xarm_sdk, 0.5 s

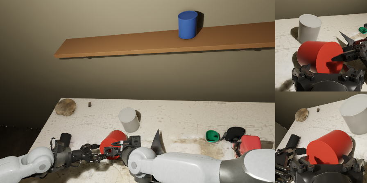R 475 127 125, 39 67 -63, 41 -74 -53, 89. L 459 169 118, 52 -56 -64, -53 -80 28, 89. Camera 157 -210 894, 64 27 -72, 18 -96 -20
right.set_servo_cartesian([475.0, 126.9, 124.7, -139.6, -34.5, 3.5])
right.set_gripper_position(850)
left.set_servo_cartesian([459.4, 168.7, 118.3, 156.3, -45.6, -15.8])
left.set_gripper_position(850)

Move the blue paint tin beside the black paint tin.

right.set_servo_cartesian([499.8, 140.9, 126.1, -137.8, -31.4, 3.6])
left.set_servo_cartesian([486.0, 160.1, 115.6, 153.2, -42.7, -14.7])
